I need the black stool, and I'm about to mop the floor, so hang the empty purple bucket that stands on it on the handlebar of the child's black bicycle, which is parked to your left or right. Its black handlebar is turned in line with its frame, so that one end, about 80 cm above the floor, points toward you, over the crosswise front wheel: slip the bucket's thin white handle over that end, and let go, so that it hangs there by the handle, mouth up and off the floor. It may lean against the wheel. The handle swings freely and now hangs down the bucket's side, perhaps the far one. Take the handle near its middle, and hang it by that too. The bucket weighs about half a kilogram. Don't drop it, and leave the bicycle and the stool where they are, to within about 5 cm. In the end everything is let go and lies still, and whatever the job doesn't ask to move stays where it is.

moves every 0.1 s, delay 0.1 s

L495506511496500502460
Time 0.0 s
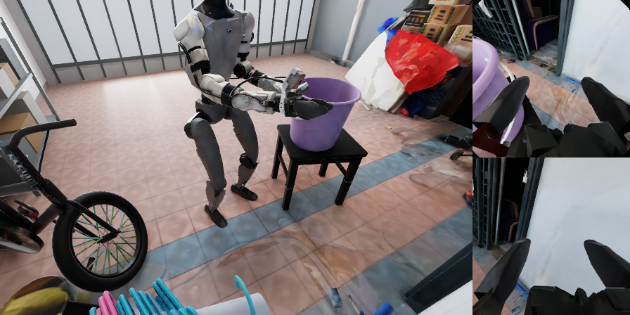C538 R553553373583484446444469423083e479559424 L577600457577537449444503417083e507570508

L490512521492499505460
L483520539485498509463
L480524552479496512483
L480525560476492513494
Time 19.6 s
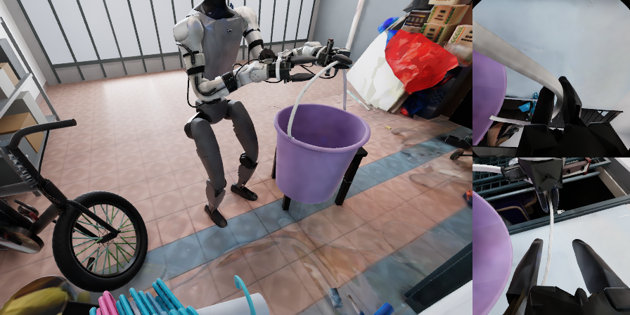C538 R558545425594482471476405482045e474566433 L583543425536502407504400499007e528553475

L489495489499504499494
L491495491499503499494
L494497494
L498498497
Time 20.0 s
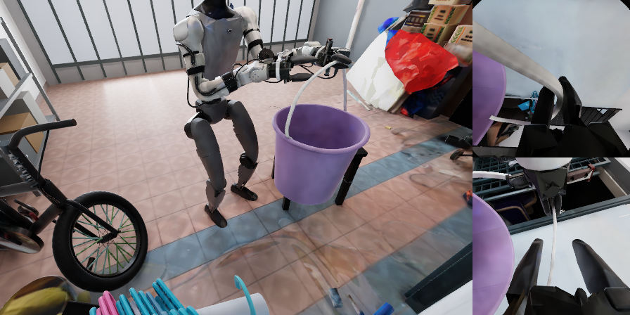C538 R558545425594482471476405482045e474566433 L580542423534501406503400500007e527553475

hold
hold
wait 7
R509499497
R518497495
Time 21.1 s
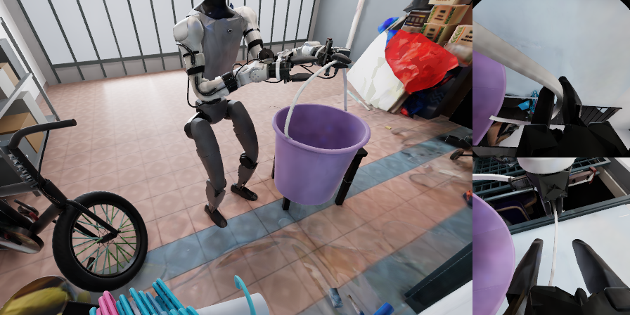C538 R558544425594482471476405482045e474566433 L580541423534501406503400500007e527553474

R525496492500500500491
R526498491501499501491
R523499491501500501487
R519500493501500501491
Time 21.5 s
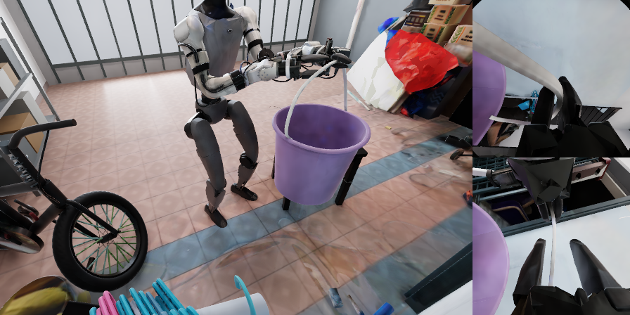C538 R566542422594481471476405483035e481563433 L580541423534501406503400500007e527553474

R513501496501500500489
R508500497500500500493
R504500498500499500474
R503498499500499499477
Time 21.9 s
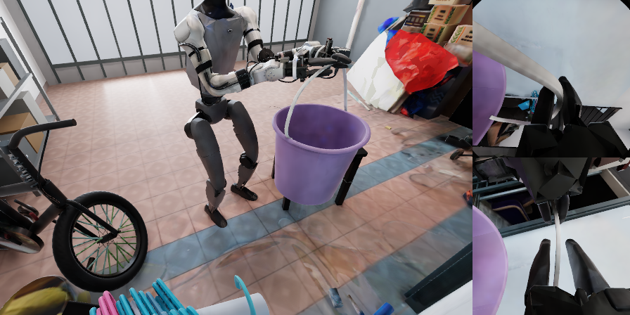C538 R570543421594482470477404483017e484561432 L580541423534501406503400500007e527553474

R502498500500499499490
R501498500500500500493 L500502501
R501498500500500500493 L500502501
R501498500500500500493
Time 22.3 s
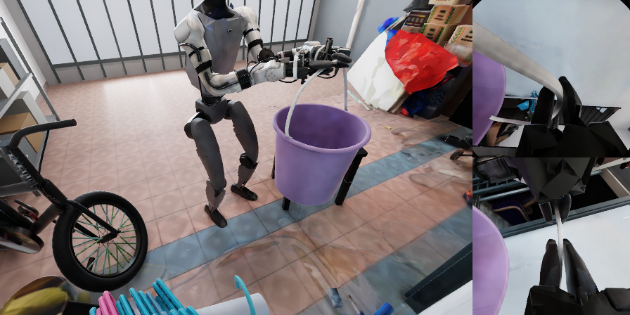C538 R570543421594482470476405482008e484561432 L580541423534501406502400500007e527552474

R501498500
R501498500
hold
hold
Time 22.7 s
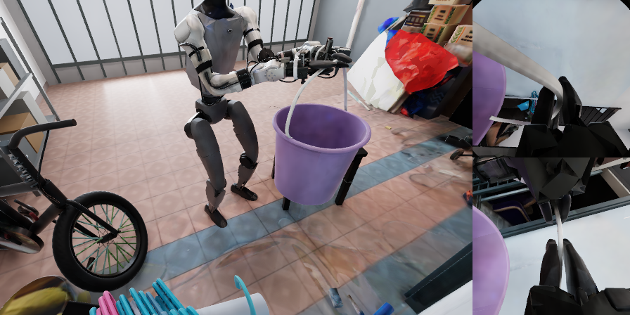C538 R570543421594483471477404482007e484561432 L581541423534501406503400500007e527552474

hold
L499502500
L499502499
L499502499
L499502500
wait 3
L499501499501501500534
L499501499501501500534
R499498500 L502502500501499501525
R499493503499499497493 L503502501501499502506
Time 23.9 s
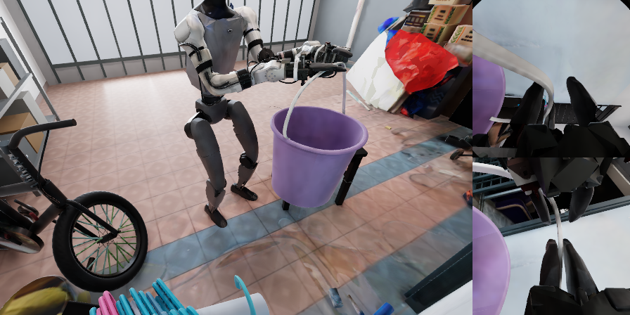C538 R570544420594486469479404481007e485561432 L580541422533500405501400500036e527552474

R499493503499498497493 L502502501
R500495502 L501501500
R500498501
R497500496500502499493 L498500510500500500511
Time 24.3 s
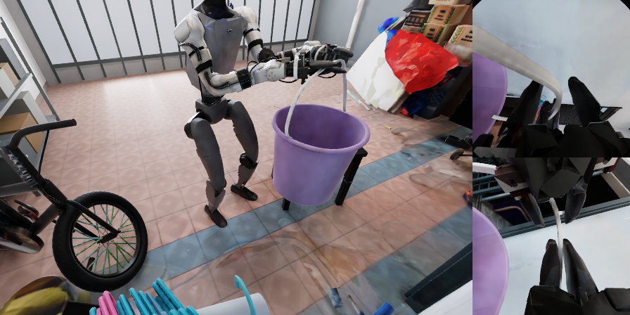C538 R570543421594483471477404482007e484561432 L580541423533501406502400500039e527553474

R494500492 L494501519500500500510
R488500484500505500493 L490501530500500496506
R484499478500507500493 L489503535501500494500
R479500469500509500493 L492504536502500490500
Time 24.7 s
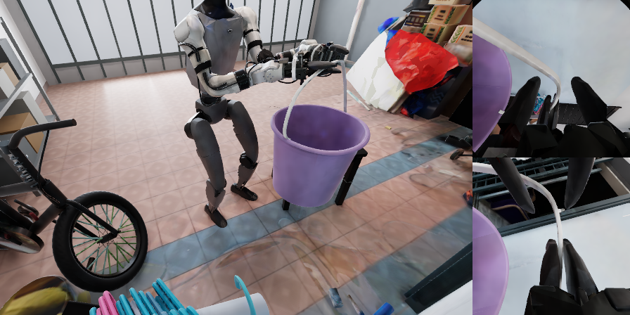C538 R568543418593482468476405482007e482561431 L578542429534502406502400499050e526554476

R476500465499510500493 L495504533503500487500
R472498458499512499493 L499505525504500487500e504515525
R469498453500514499493 L499504517503500489500e504513524
R462498446500516499493 L498501506502501493500
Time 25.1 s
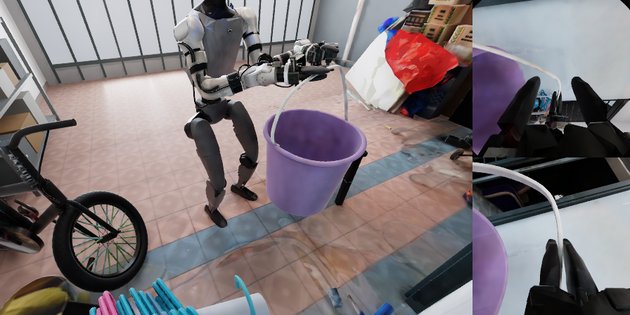C538 R560543406588482457474405485007e477563428 L577544440534502406489401494050e526558481

R457499441500518499493 L498498501500501497500
R451500440500519499493
R448500442500519499493 L501502501
R443500448499519499493 L501503501e500505509
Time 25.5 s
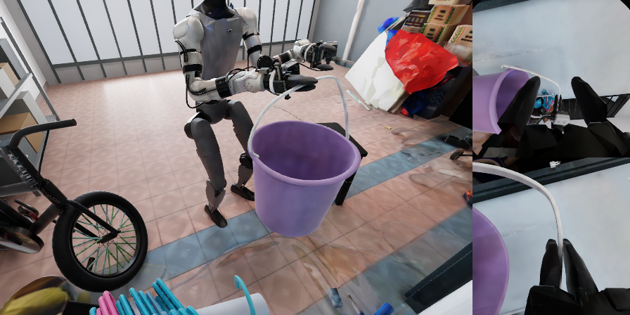C538 R545544386578482440471405491007e468563425 L576543441533500406484401494050e527560485

R439500451499519499493 L501503501e500506511
R435501456499519498493
R433501458499520498493
R431501463499520498493
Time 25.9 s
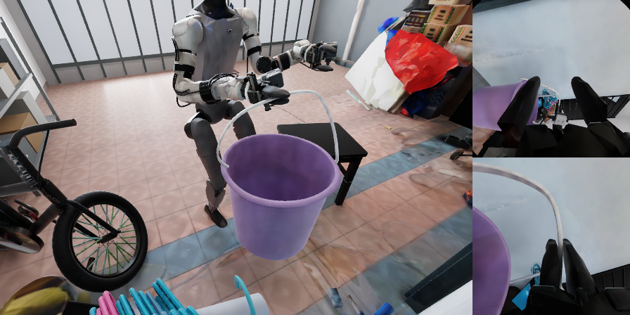C538 R524546370563482424470405497007e458564425 L577544441533501406484401493050e527561487

R429501466498520499493
R426502472498519499493
R424502475498520499493
R424502482497519499493
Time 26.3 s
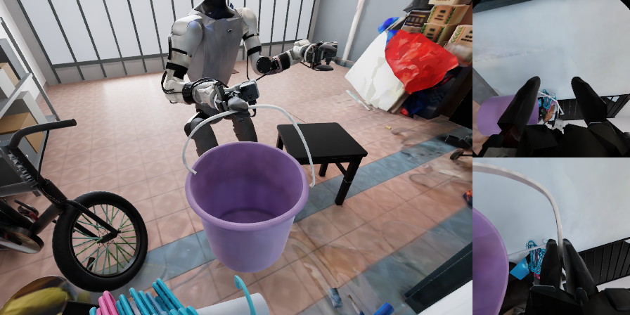C538 R500550360543482412469405504007e447564428 L577544441533501406484401494050e527561487

R424502486497519500493
R423504493497519500493
R423506497498519500493
R423507502498519500493
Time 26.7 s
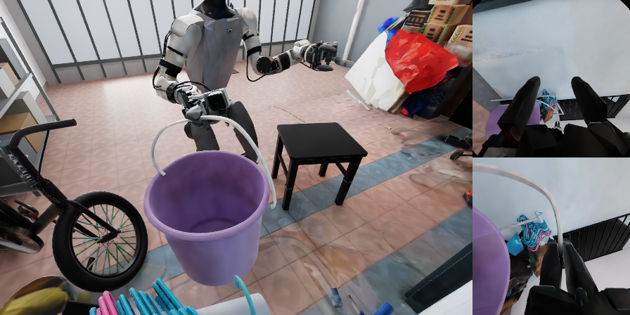C538 R475553356522481404470405512007e438563435 L577544441533501406484401494050e527561487

R423506506497519500493
R424508511498519501493 Le500502505
R425509515498519501493 Le500502505
R426512520499519502493
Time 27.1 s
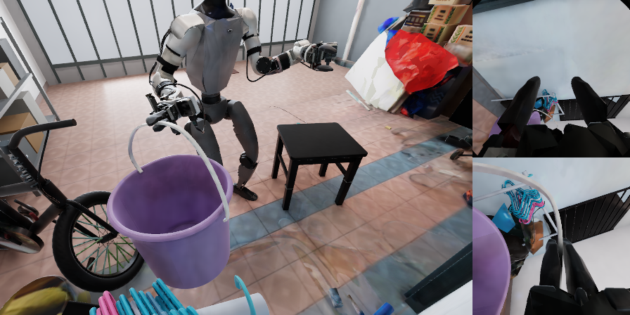C538 R449558359499480402471406519007e433563445 L577544441534502406484401493050e527562488

R427512525499519502493 L499497499
R429512530499518503493 L499498500
R430512533499518503493
R432512537499518503493
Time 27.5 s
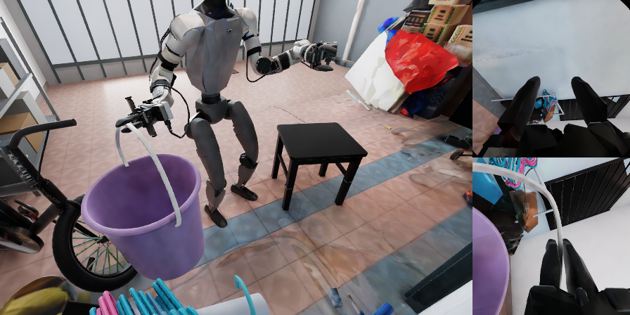C538 R426564368477480405475407526007e430562455 L577544441533501406484401493050e527562488

R432511541499519503493
R435510546499519503493
R436508550500519503493
R442506551500517503493
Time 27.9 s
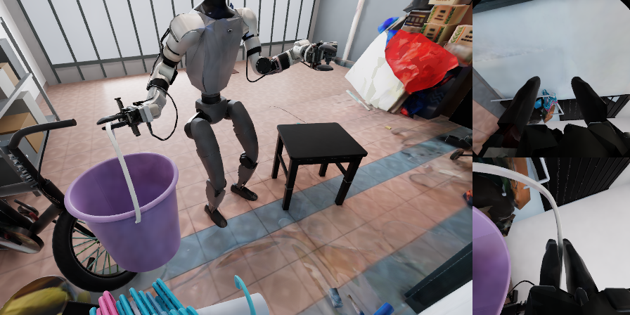C538 R406570382456479412481407531007e430560463 L577544441533501406484401494050e527562488

R446503550500516503493
R452500547500515503493
R455499545501514503493
R460497541501512504493
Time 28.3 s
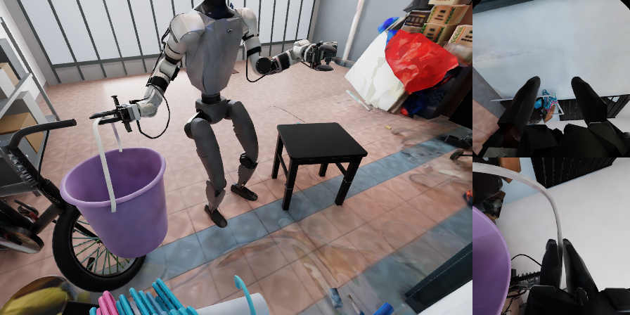C538 R392574398441480422486407535007e431558469 L577544441533501406484401493050e527562488

R462496538501511504493
R466495533501510504493
R468493530501509505493
R472492525502507505493
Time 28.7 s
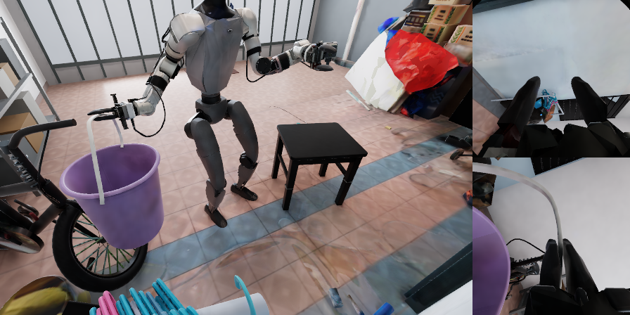C538 R384577408433480428489407536007e432557472 L577544441533501406484401493050e527562488

R474491522502506505493
R479490517502504505493
R482488513501503505493
R484487510501502505493
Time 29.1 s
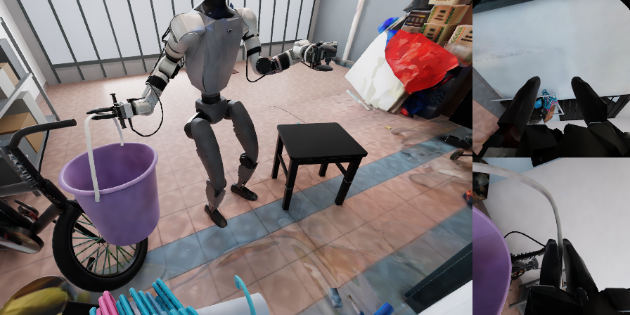C538 R381578411430480431490407536007e432557472 L577544441533501406484401493050e527562488

R485487509502503505493
R485487509502503505493
R485487509502503505493
R488491507502502503493
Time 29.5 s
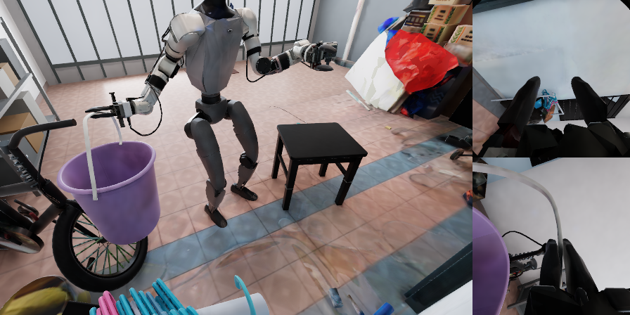C538 R379576412430479431492407536007e431556472 L577544441533501406484401493050e527562488

R493495504
R496497502
R498498501
hold
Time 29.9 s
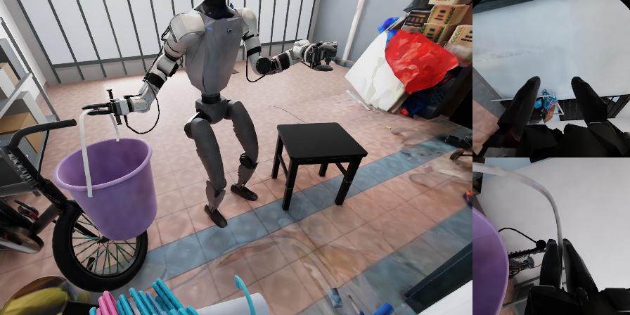C538 R377575414430479432494407535007e430555473 L577544441533501406484401493050e527562488

hold
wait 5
R495501501499502499493
R489502504499503498493
R479503508499506495493
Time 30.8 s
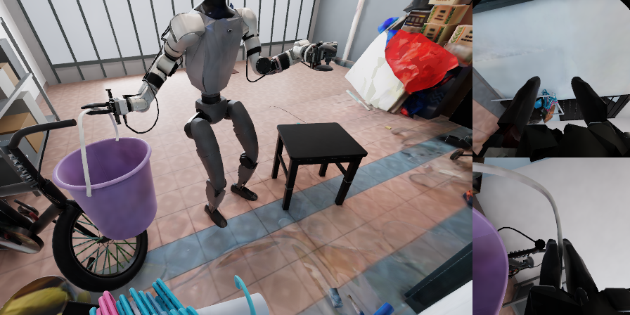C538 R376574414429479433494407536007e430555473 L577544441533501406484401493050e527562488

R472505512500508493493
R468507513500510492493
R468507514500511492493
R472507511499510492493
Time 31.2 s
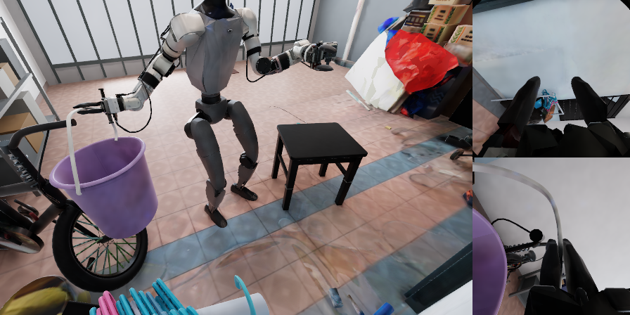C538 R367576417422484439491407536007e428555470 L577544441533501406484401493050e527562488

R476508508499509493493
R481508503499509493493
R484509501500508493493
R486509500500508493493
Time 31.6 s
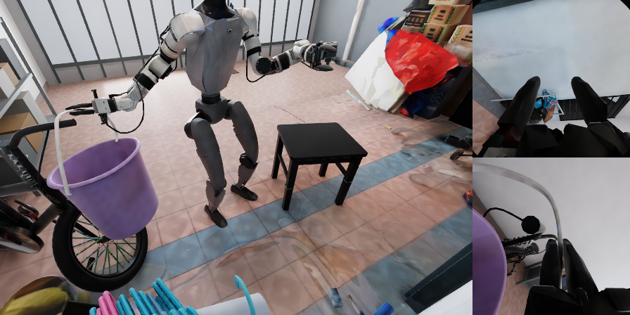C538 R359578418415490448487409539007e426555465 L577544441533501406484401493050e527562488

R487510499500508494493
R489509500500507495493
R491507500501506496493
R493509501501504497493
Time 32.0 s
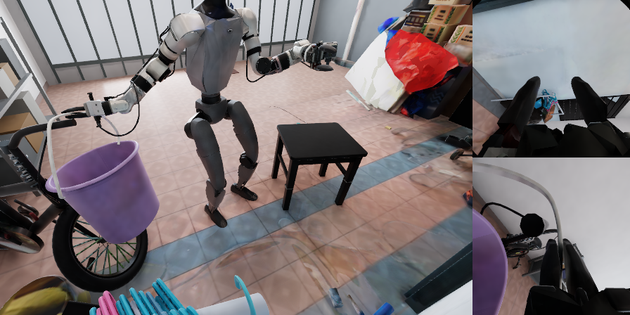C538 R355580417411495455484410541007e425556461 L577544441533501406484401493050e527562488

R494513501
R495513501
R497510501
R498506501
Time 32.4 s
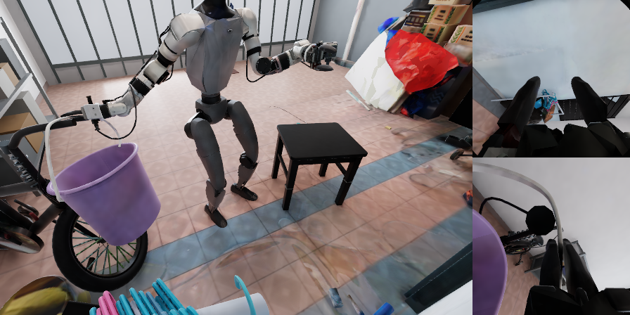C538 R353583417409497458483410541007e425557456 L577544441533501406484401493050e527562488

R500505500
R501504500
R502504499
R502505499
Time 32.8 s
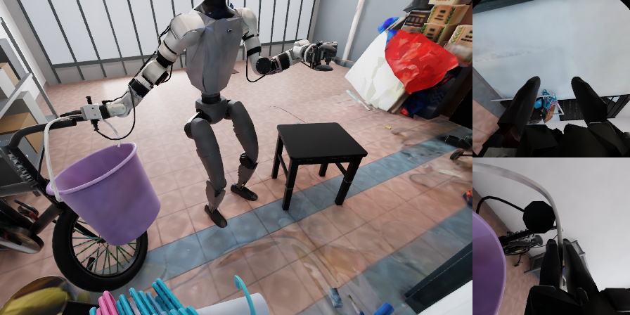C538 R353584417409496458484411542008e424557454 L577544441533501406484401493050e527562488

R502504499
R502504499
R502504500
R501504500
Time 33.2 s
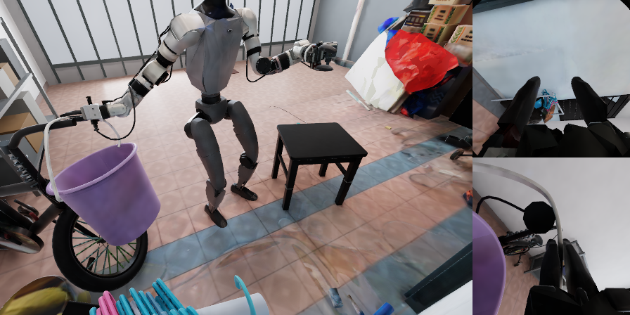C538 R353584417409496458484410542008e424557454 L577544441533501406484401493050e527562488

R501504500
R501504500
R501504500
R501503500
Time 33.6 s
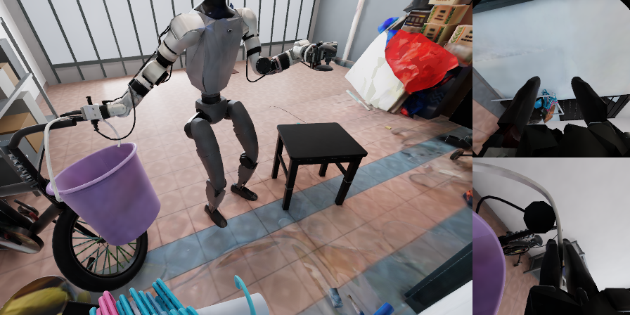C538 R353584417410496458485410541008e424557454 L577544441533501406484401493050e527562488

R501503500
R501503500
R501503500
R501503500
R501502500
R501502500
R501502500
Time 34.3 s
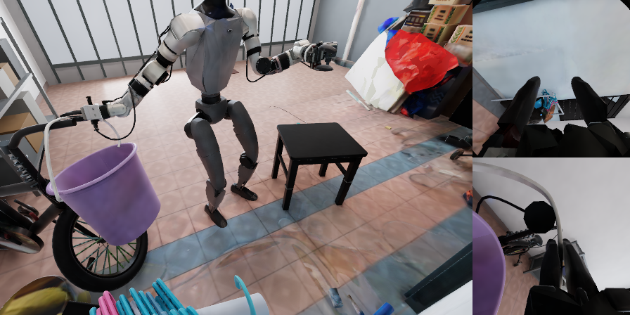C538 R353584417409496458485410541008e424556454 L577544441533501406484401493050e527562488

hold
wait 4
R500502500
R500503500
R500503500500500500525
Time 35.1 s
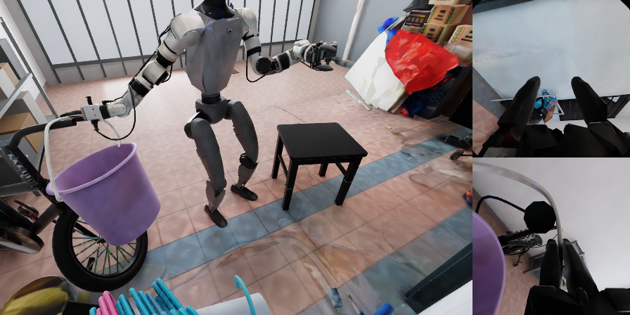C538 R353584417409496458485410541008e424557454 L577544441533501406484401493050e527562488

R500503500500500499525
R500501501501500500519
R498494502
R497492501499500503500
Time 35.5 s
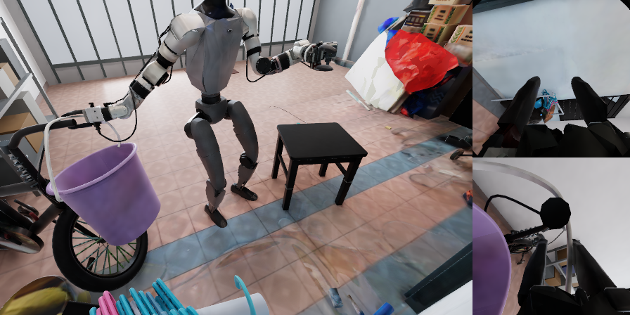C538 R354587417410499457481410540032e425557453 L577544441533501406484401493050e527562488

R497493501
R497494501
R504496504500500501508
R511498507500500501508
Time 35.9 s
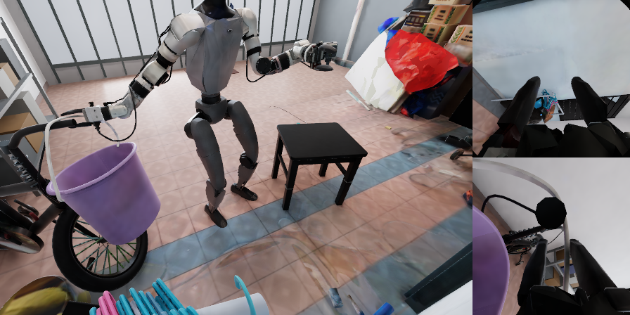C538 R353586418410498457483410540033e425557454 L577544441533501406484401493050e527562488

R523501512500500500517
R530501512499499500513
R530501513499500500515
R526499508499499501509
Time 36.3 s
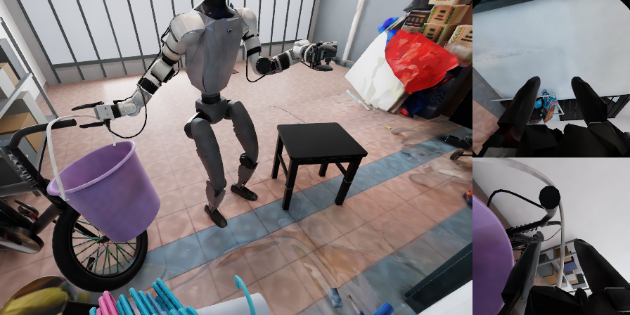C538 R361586424409498458483410540053e428558465 L577544441533501406484401493050e527562488

R515499503499499501505
R507499501
R501498499
hold
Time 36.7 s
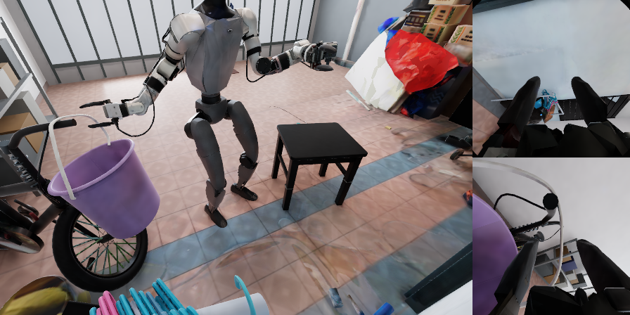C538 R366586425410497457483410541059e431558470 L577544441533501406484401493050e527562488

hold
hold
hold
hold
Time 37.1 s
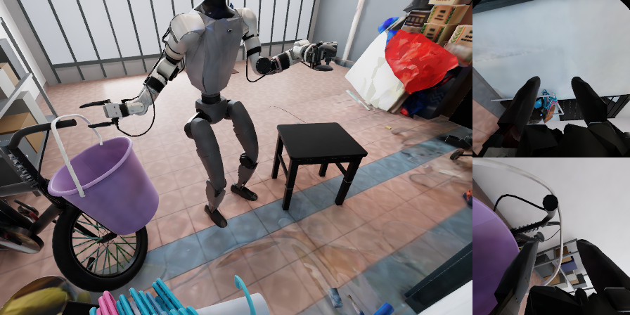C538 R366586425410497457483410541059e431558470 L577544441533501406484401493050e527562488

hold
hold
hold
hold
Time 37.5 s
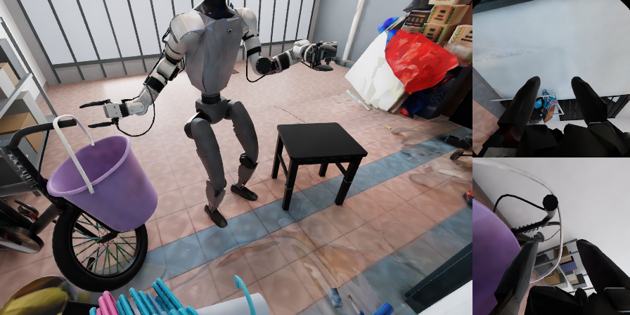C538 R366586425410497457483410541059e431558470 L577544441533501406484401493050e527562488

hold
hold
hold
hold
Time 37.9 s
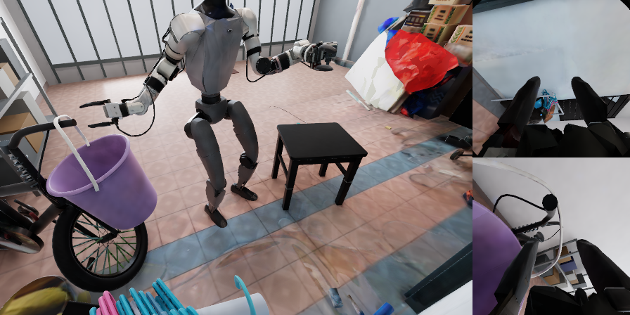C538 R366586425410497457484410541059e431558470 L577544441533501406484401493050e527562488

hold
hold
hold
hold
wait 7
done
